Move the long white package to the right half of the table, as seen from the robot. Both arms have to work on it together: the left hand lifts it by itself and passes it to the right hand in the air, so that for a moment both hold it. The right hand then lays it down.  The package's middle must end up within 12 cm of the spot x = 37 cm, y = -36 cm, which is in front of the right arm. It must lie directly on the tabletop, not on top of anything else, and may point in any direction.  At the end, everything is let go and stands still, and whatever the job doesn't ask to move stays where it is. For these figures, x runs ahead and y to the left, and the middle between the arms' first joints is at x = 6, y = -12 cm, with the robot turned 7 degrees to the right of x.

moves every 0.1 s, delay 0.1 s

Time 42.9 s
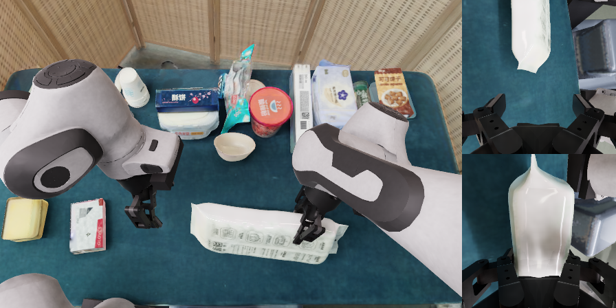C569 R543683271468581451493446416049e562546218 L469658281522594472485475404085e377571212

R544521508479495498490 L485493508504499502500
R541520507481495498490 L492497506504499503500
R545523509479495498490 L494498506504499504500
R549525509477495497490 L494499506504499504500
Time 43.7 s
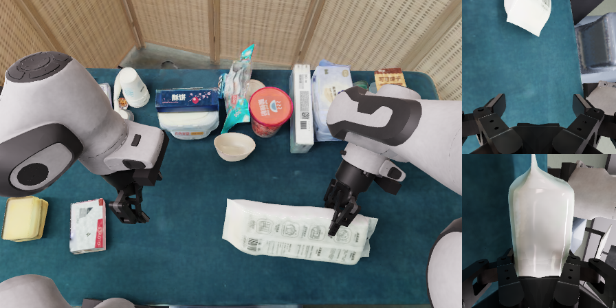C569 R564686274467559426497421439049e566558245 L465656282521595476485479403085e375573209

R531527506484494497490 L498499500
R526529504489495497490
R521528502493495496490
R517522500495495496490
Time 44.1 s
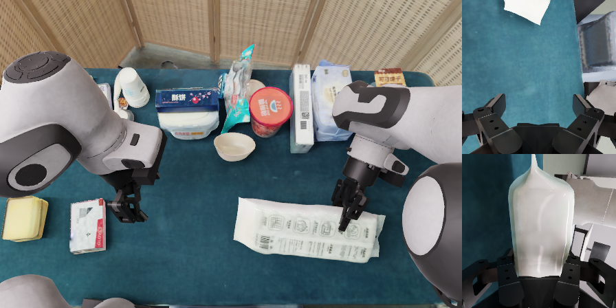C569 R569691276467550420498415447049e568565255 L465656283521595477486479403085e375574208

R514519499496495496490
R512518498496495496490
R511520498497495497490
R511522498497495497490
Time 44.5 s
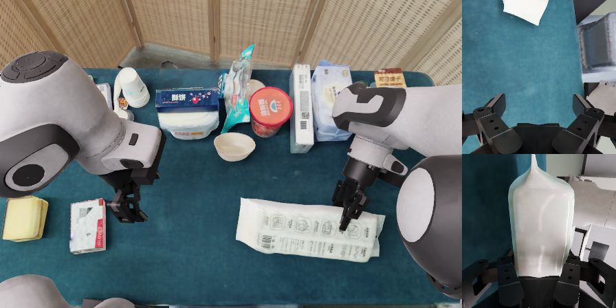C569 R570693276467550420498415448049e568567257 L465656283521595477486479403085e374575208

R511525498497495496490
R511524498497495496490
R510522498497495496490 Le497503504
R510520499497495496490 Le497503504
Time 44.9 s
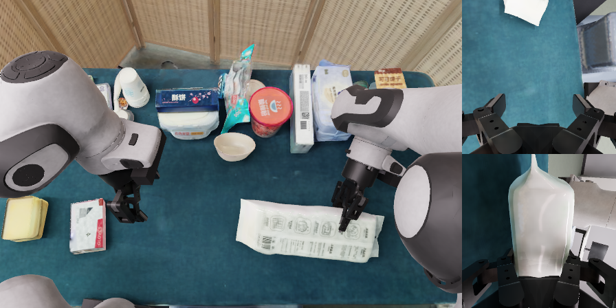C569 R570694276467549419498414448049e568568258 L465656283521595477486479403085e374575208

R510518499497495496490
R510517499498495496490 L502501499
R508515499498496497490 L502500499
R504511499498497498490 L502500500
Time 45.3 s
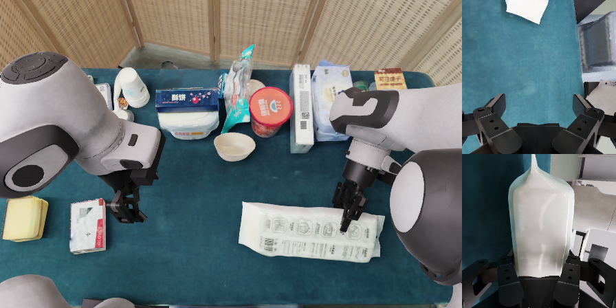C569 R572697276469549418498414449049e568570260 L464656283521595477487479403085e374575208

R501506500 L502500500
hold
hold
hold
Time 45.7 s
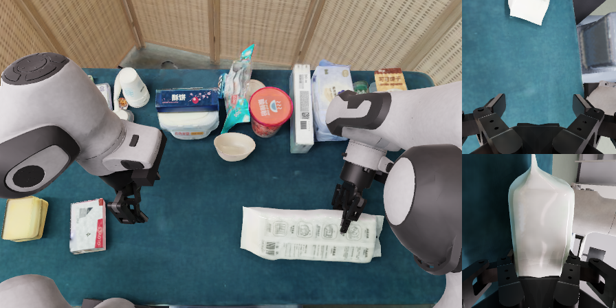C569 R573699275472547417499413451049e568572262 L465656282521595476486479403085e373576209

hold
hold
R500501501501500499536
R500501501501500499536
R500501501501500499536
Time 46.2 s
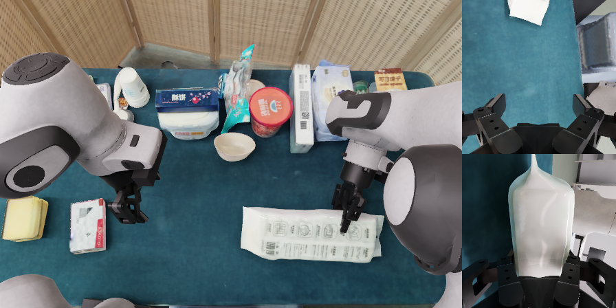C569 R573699275472547417499413451054e568572262 L465656282521595476486479403085e373576209

R500501501501500499531
R499498498499500500519
R499496496498500500506
R499496496
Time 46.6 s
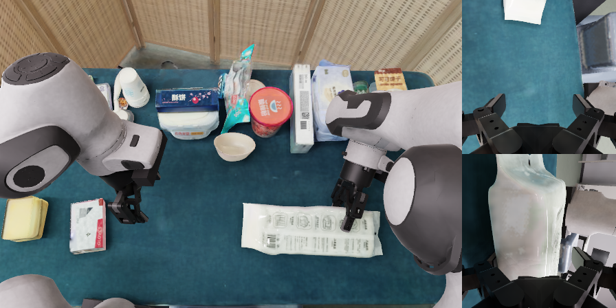C569 R573700276472550418498414449085e568572262 L465656282521595476486479403085e373576209

R499496496
R499496496
R499497497
R499498498
